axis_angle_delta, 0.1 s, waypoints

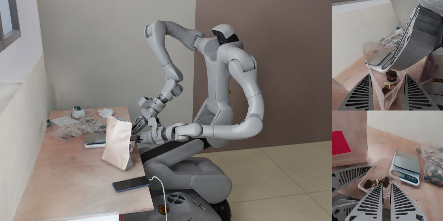R 220 -61 77, 69 -11 -71, 7 -98 21, 20. L 243 -31 44, 60 -72 -36, -79 -45 -42, 87. Base. Camera 666 1619 834, -34 -88 -34, -93 36 0

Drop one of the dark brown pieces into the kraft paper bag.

right position: 0.4 0.2 -0.3; rotation: 0.25 0.47 -0.85 2.1; gripper: 1.9
left position: 0.0 0.0 0.0; rotation: -0.95 -0.28 0.13 0.1; gripper: 8.5
base: 0.0 0.0 0.0
